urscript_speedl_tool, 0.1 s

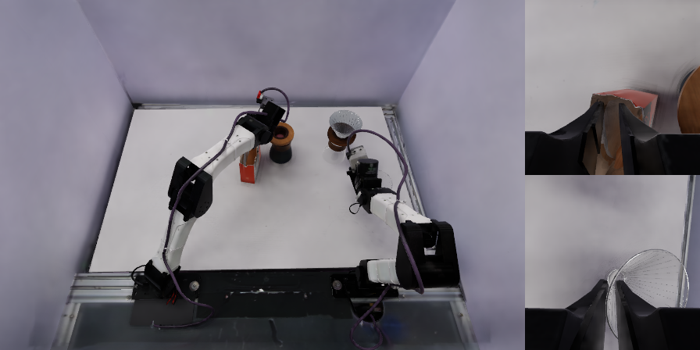R 364 884 500, 26 64 72, 89 -45 8, 7. L -41 818 657, -21 64 74, 95 31 -1, 15. Camera 953, 0 86 51, 100 0 0

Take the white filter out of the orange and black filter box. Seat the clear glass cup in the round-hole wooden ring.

speedl(in_tool([0.000, 0.000, 0.000, 0.00, 0.00, 0.00]), a=5) # right
rq_move(255) # right
speedl(in_tool([0.005, -0.005, 0.007, 0.00, 0.00, 0.00]), a=5) # left
rq_move(208) # left
